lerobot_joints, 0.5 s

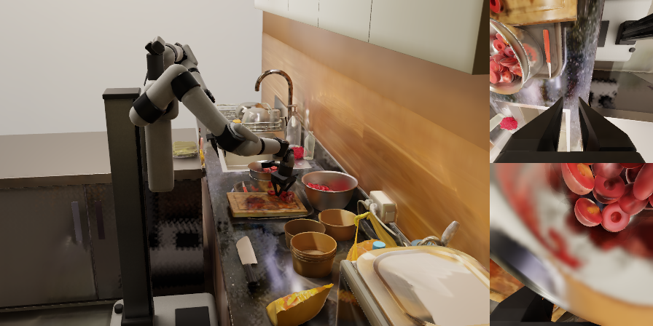R joints -42 18 -60 -76 -30 2 -72, 457 6 44, -12 16 -98, 76 65 1, 39. L joints -73 72 -104 -143 11 58 -23, 232 173 159, 13 1 -99, -99 -1 -13, 24. Camera 61 -1807 846, 13 93 -34, 99 -14 0
{"right_j1.pos": -42.4, "right_j2.pos": 18.4, "right_j3.pos": -59.8, "right_j4.pos": -75.8, "right_j5.pos": -29.7, "right_j6.pos": 2.0, "right_j7.pos": -72.2, "right_grip.pos": 43, "left_j1.pos": -73.4, "left_j2.pos": 72.5, "left_j3.pos": -104.1, "left_j4.pos": -143.4, "left_j5.pos": 11.4, "left_j6.pos": 58.3, "left_j7.pos": -23.4, "left_grip.pos": 27}

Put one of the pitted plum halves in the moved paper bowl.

{"right_j1.pos": -43.7, "right_j2.pos": 19.8, "right_j3.pos": -59.8, "right_j4.pos": -78.7, "right_j5.pos": -28.2, "right_j6.pos": 3.3, "right_j7.pos": -73.6, "right_grip.pos": 33, "left_j1.pos": -73.4, "left_j2.pos": 72.5, "left_j3.pos": -104.1, "left_j4.pos": -143.4, "left_j5.pos": 11.4, "left_j6.pos": 58.3, "left_j7.pos": -23.4, "left_grip.pos": 27}
